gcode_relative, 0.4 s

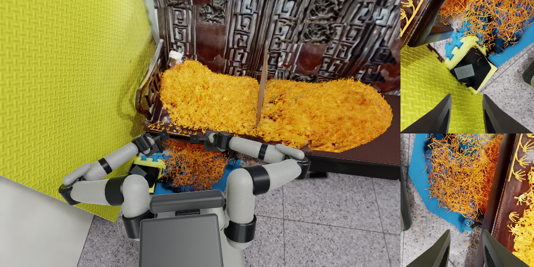R 389 -87 142, 18 26 -95, 98 -7 17, 34. L 400 197 140, 26 -2 -97, -86 -45 -22, 33. Camera -135 -32 1227, 48 -2 -88, -7 -100 -2

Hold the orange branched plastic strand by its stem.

T1 G91 G1 X29.8 Y38.2 Z-11.3 A6.1 B-3.4 C-0.8 S33.3
T2 G91 G1 X32.9 Y3.1 Z-11.7 A-3.8 B-4.0 C9.2 S33.4
